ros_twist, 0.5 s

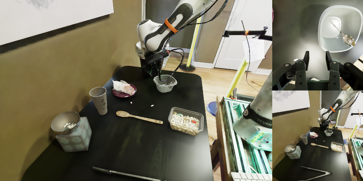R 543 -237 180, -19 -16 -97, -72 -65 25, 40. Camera 341 560 637, 32 -74 -59, -93 -38 -3

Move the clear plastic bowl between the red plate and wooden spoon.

twist: {linear: {x: 0.003, y: -0.025, z: -0.049}, angular: {x: 0.00, y: 0.01, z: -0.03}}
gripper: {position: 0.041}
